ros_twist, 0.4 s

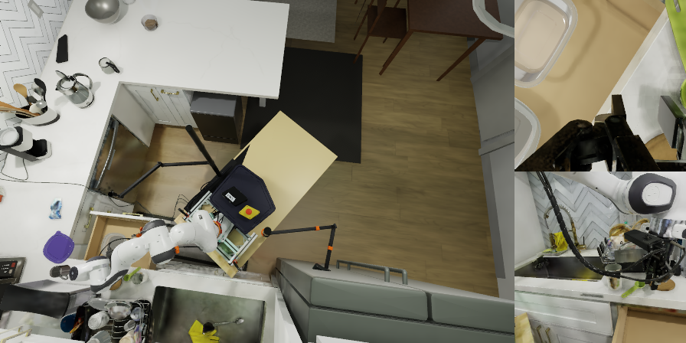R 534 -251 56, -13 13 -98, 38 92 8, 32. Camera -145 292 1781, -21 -19 -96, -68 74 0

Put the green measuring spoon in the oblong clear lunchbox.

twist: {linear: {x: 0.001, y: 0.083, z: -0.004}, angular: {x: 0.02, y: 0.18, z: 0.27}}
gripper: {position: 0.032}
